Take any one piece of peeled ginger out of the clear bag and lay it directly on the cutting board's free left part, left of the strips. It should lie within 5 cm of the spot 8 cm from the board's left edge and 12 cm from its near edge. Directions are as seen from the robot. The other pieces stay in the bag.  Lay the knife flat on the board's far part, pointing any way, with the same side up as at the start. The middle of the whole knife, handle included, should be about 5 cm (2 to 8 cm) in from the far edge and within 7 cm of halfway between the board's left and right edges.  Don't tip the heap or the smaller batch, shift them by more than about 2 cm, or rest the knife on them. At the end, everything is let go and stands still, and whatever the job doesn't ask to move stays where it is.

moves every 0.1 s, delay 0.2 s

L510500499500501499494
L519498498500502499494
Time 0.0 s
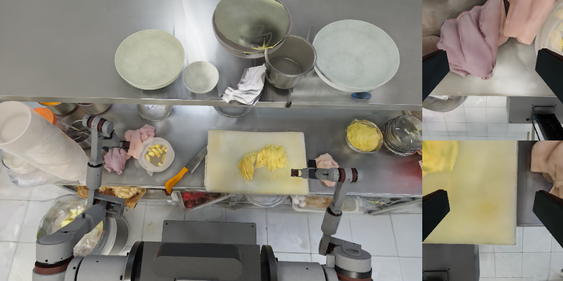C569 R598804331501597526600501494078e609792255 L394801358500600500600500497079e386780296

L535499497500504499482
L547499496500505498486
L554498495499506497476
L559498495499506497484
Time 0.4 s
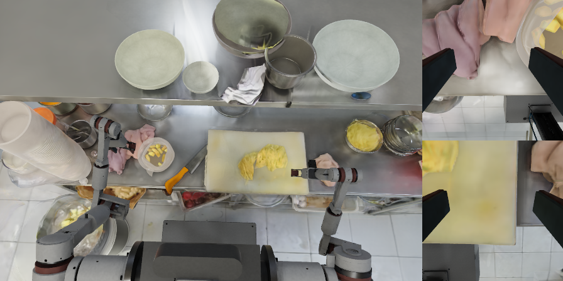C569 R598804331501597526600501494078e609792255 L402801357502600500600498495069e391781296

L553500496500506497474
L547502495500506497483
L535510496500503499490
L527517497
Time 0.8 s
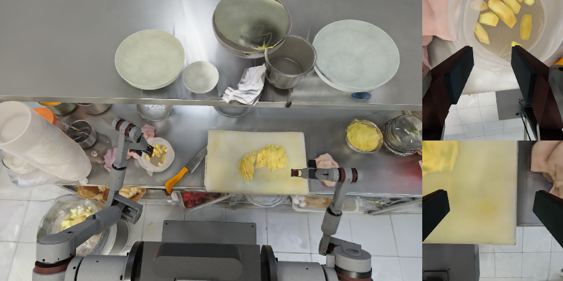C569 R598804331501597526600501494078e609792255 L428801354508600498599492486033e405782295

L516515497
L508511498500502500500e492503497
L503505500e491501500
hold
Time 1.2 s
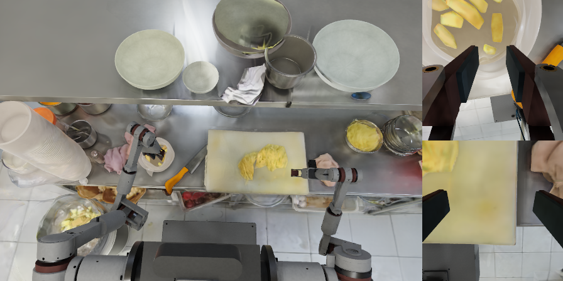C569 R598804331501597526600501494078e609792255 L438807352509600498598491485028e410783291

hold
hold
L500507506500498501500
L501517511500496501500
L502521507500497500500
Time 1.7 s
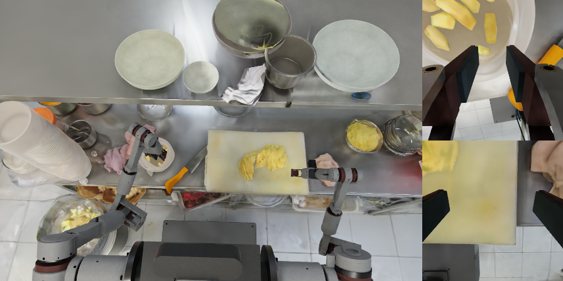C569 R598804331501597526600501494078e609792255 L440808352510600498598490483028e409784291

L502522502
L502519500e488504495
L501515499e487503497
L499513499
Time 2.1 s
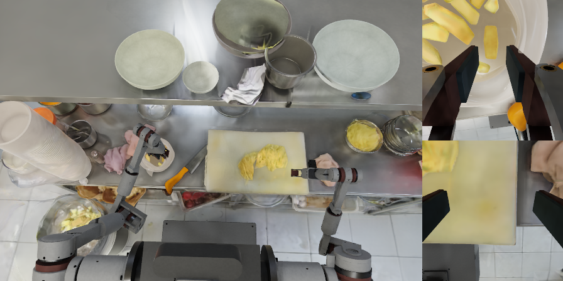C569 R598804331501597526600501494078e609792255 L441818355510600499599490488028e407785289

L499512499
L499509500500500500495
L499506500500500500495
L499503500500500501495
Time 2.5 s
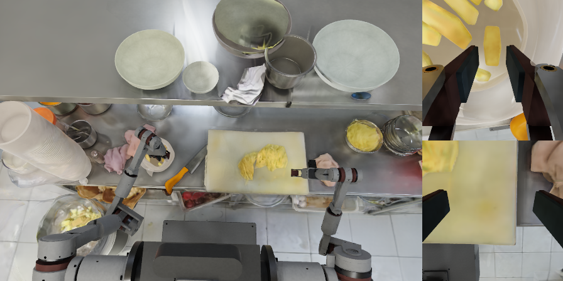C569 R598804331501597526600501494078e609792255 L441823355510600499599490488027e404786287

L499501500500500501495e495499502
L500500500500500500495e495499502
L499499500500500500495
L500499500500500500495
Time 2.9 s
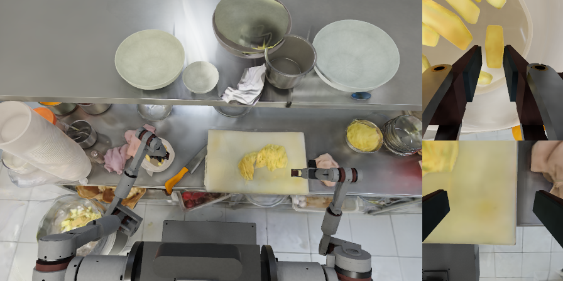C569 R598804331501597526600501494078e609792255 L441825355509600498599491488021e403787287

L500500500500500500495
L500500500500500500495
L500500500500500500495
L500500500500500500495
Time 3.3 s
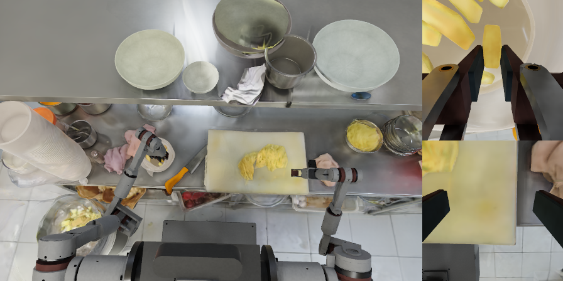C569 R598804331501597526600501494078e609792255 L441825355509600498599491488016e403787287

L500500500500500500508
hold
hold
hold
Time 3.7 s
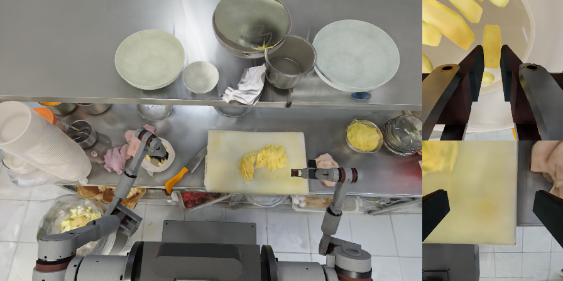C569 R598804331501597526600501494078e609792255 L441825355509600498599491488015e403787287

L499492500
L499485500
L499476502
L499469502
L501471502
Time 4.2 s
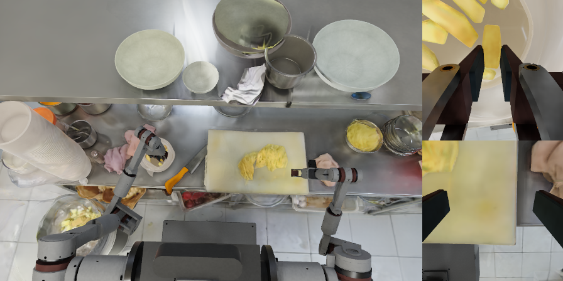C569 R598804331501597526600501494078e609792255 L440821355508600498599491488015e403786289

L503475502
L507482500e501493511
L511489499e501495508
L506495499
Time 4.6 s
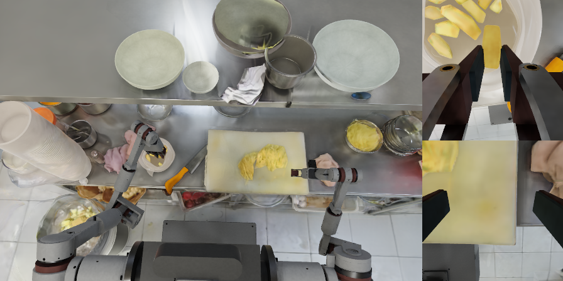C569 R598804331501597526600501494078e609792255 L441810355509600498599491489015e405782294

L502499500
hold
hold
L510499499500502500500
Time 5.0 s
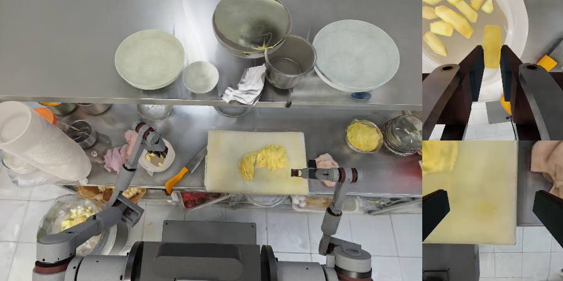C569 R598804331501597526600501494078e609792255 L443808355509600498599491488015e406781295

L520499498500504500500
L536499496500508500500
L547500495500511500500
L556499494500513500500e517489513
L560499493500513500500e517486516
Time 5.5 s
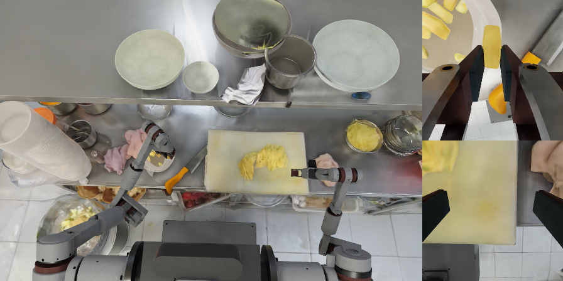C569 R598804331501597526600501494078e609792255 L454807353508600497598491480015e411780297

L561499494500513500500
L561498493500514500500
L560498493500514500500e523479518
L557499493500513500500e520475520
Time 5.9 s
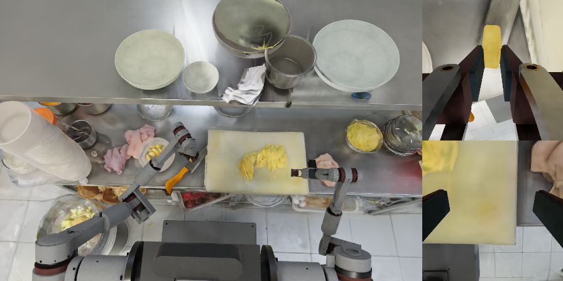C569 R598804331501597526600501494078e609792255 L479807349508600496592491461015e421774302

L546502496501511501500
L539503497501510500500
L528512497500506500500e509488508
L519520498e501493506
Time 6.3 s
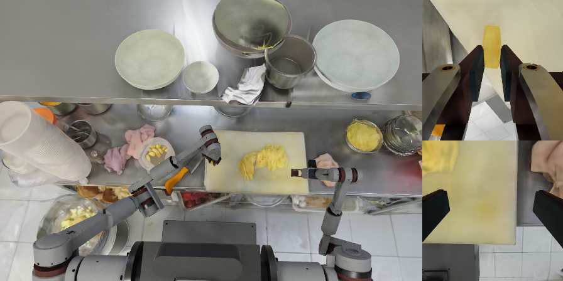C569 R598804331501597526600501494078e609792255 L500808346507600494584491446015e430766307

L510518498
L504516499
L502511500
L500508499
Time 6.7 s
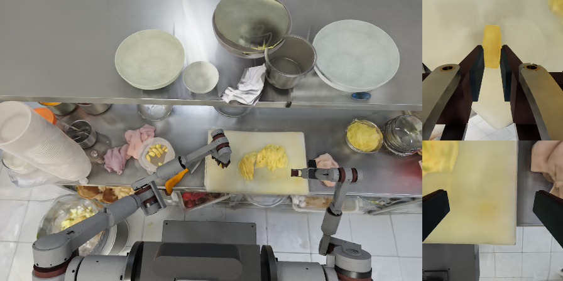C569 R598804331501597526600501494078e609792255 L511814345507600494581491442015e433763309

L500505500500500500519e496498504
L500502500500500500519e496497504
L499500501500500500513
hold
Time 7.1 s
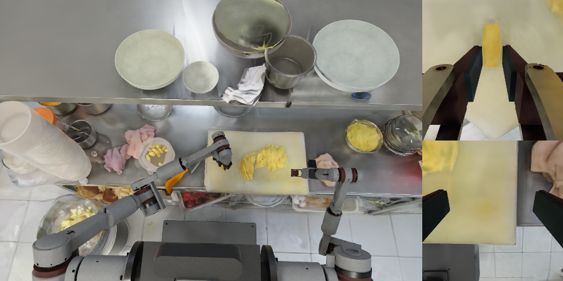C569 R598804331501597526600501494078e609792255 L512817344508599494581490442026e433764309

hold
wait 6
L500489500500500500505
L500479500500500501505
L493476500502501500513
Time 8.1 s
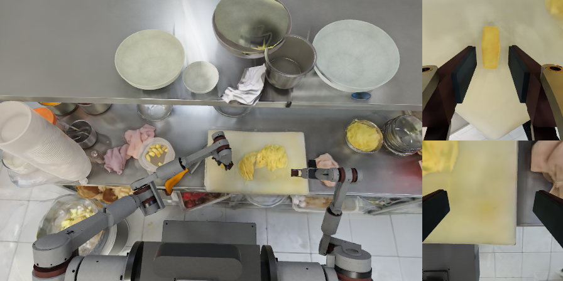C569 R598804331501597526600501494078e609792255 L512817344508600494581490442033e432763309

L486477499503501498511
L471487496506503496507
L455497494509505496500e448526492
L447499492511505496500
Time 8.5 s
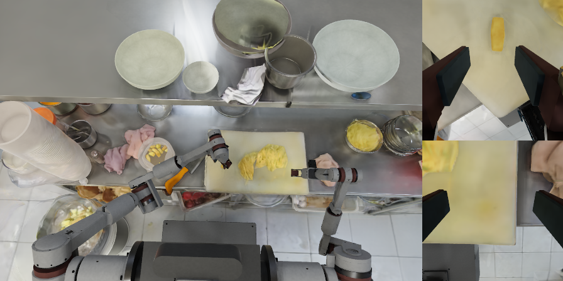C569 R598804331501597526600501494078e609792255 L507807344510600498579491440045e428764310

L442500492511505496500
L442501492511506495500
L445501492511506496500e446528461
L457505492507504497500e466526459
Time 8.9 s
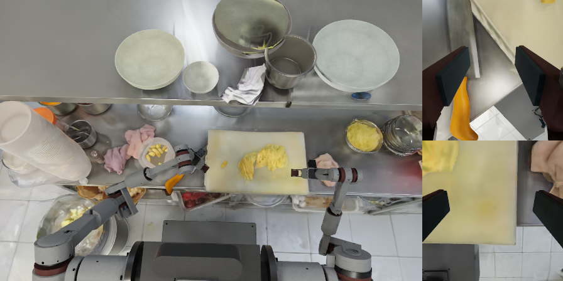C569 R598804331501597526600501494078e609792255 L483806343517598513574496433046e403775305

L467512493503501498500
L478512495
L487510497
L494505499e501508487
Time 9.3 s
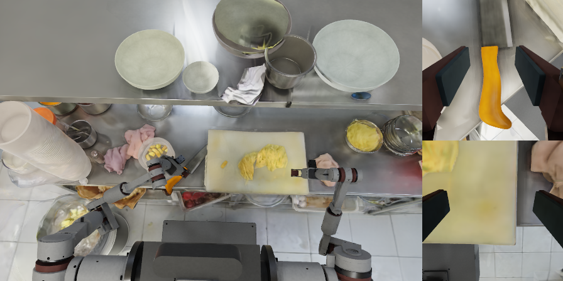C569 R598804331501597526600501494078e609792255 L466809340521595521570500429046e386783293

Le507507491
hold
hold
hold
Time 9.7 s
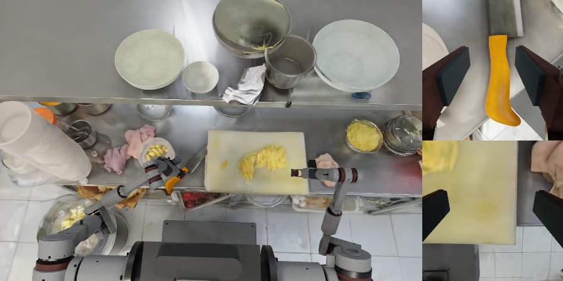C569 R598804331501597526600501494078e609792255 L463812340520596521571501429046e384785289

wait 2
L503509499
L507518499
L506523498
L503524499e507512478
L500519499e509512478
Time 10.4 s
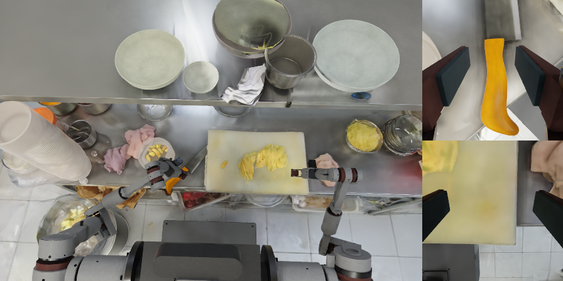C569 R598804331501597526600501494078e609792255 L465815340522595522571500429046e384786287

L501515498
L500511499
L500509499
L500505500500500500460e506504491
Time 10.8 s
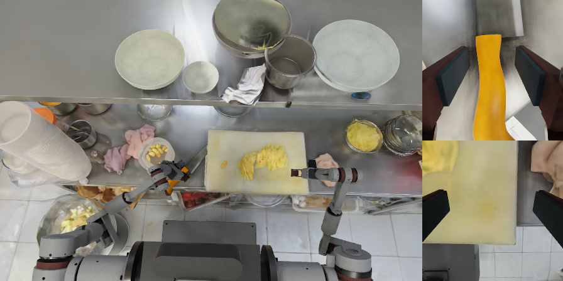C569 R598804331501597526600501494078e609792255 L466823340522595521570500429046e385789280

L500501499500500500460e506504493
L501500499500500499467
L500500500500500500471
L499500500500500501471
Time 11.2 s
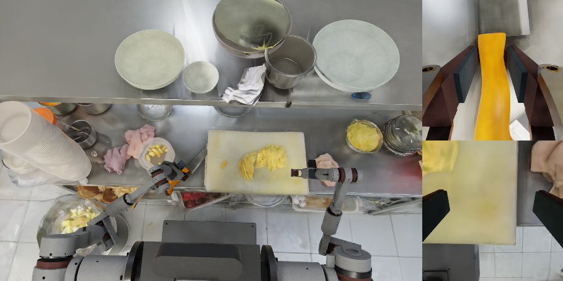C569 R598804331501597526600501494078e609792255 L466825340522595522570500429030e386790278

L500500500500500500471
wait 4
L498500503500495500490
L495500505500490500490
L493499506500487500490
L492499507500485500490e518506489
L494499507500488500490e518505489
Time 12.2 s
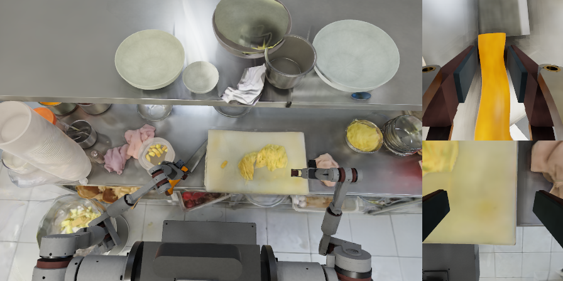C569 R598804331501597526600501494078e609792255 L465825342519595524577500436030e388791277

L497499504500490499490
L498493503500494499490
L498488501499497500490
L499474501
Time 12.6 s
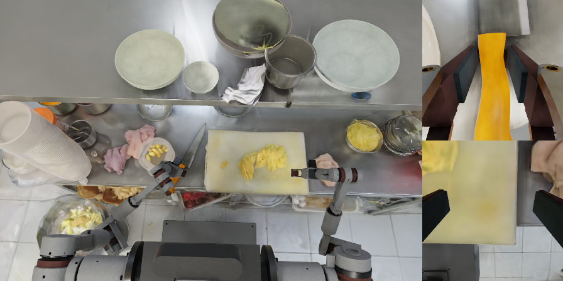C569 R598804331501597526600501494078e609792255 L462825344515595527587500451030e394792274

L501461501
L507465504501504499490
L511475506501507499490
L514484507501512500490e510493516
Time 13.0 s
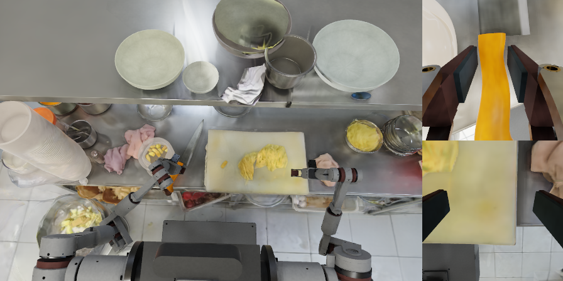C569 R598804331501597526600501494078e609792255 L461815344513596526588500453030e398791278

L517490508501516500490e506492516
L523493511500520500490
L528494514500524500490
L531496518500525500490
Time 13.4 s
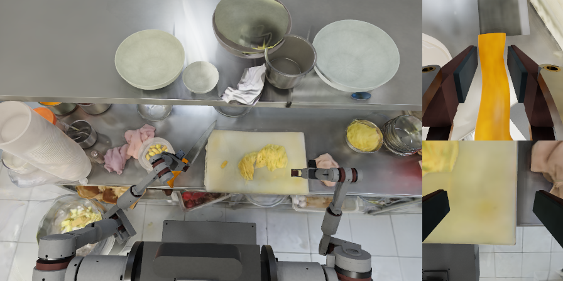C569 R598804331501597526600501494078e609792255 L468807346519596522575500434030e402787286

L534498520500525500490
L537498525501524500490
L540499527500525500490
L543498532500523500490
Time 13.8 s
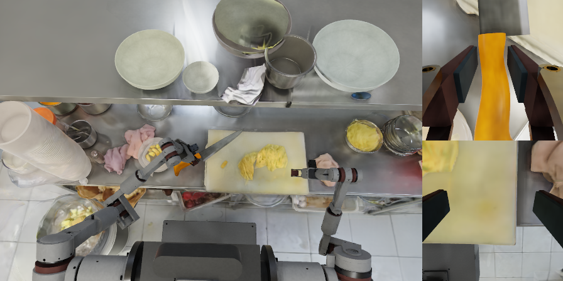C569 R598804331501597526600501494078e609792255 L483806353527595513544500410030e405779299

L545498535500521501490
L545499536500518501490e527453538
L545502536501514500490e529450534
L538505532501509500490
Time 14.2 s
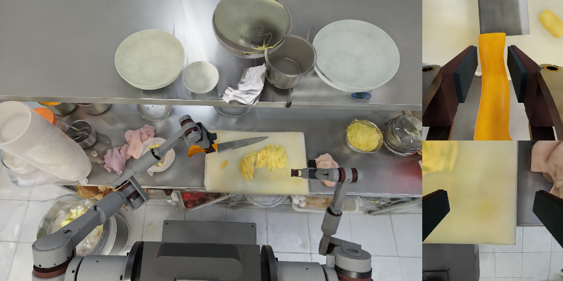C569 R598804331501597526600501494078e609792255 L503807366530595502511499401030e416764314

L531509527500505500490
L524511518500503500490
L514514511500502501490e513479508
L507513505e503487506
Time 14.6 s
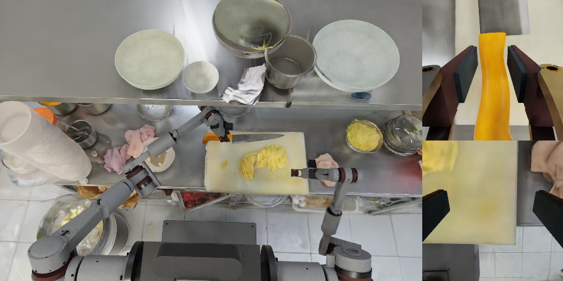C569 R598804331501597526600501494078e609792255 L519810378531595499498500400030e428748322

L499512502
L499511500
L500508500
L500505500
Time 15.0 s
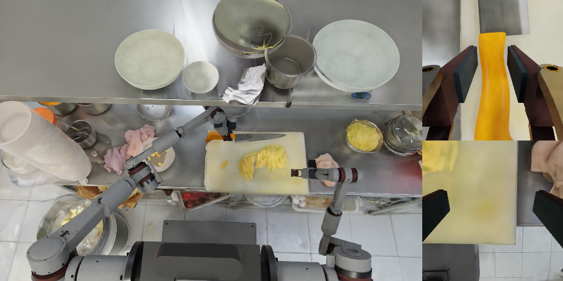C569 R598804331501597526600501494078e609792255 L522815380530595499497500400030e431744324

hold
hold
hold
L500500500500500500514
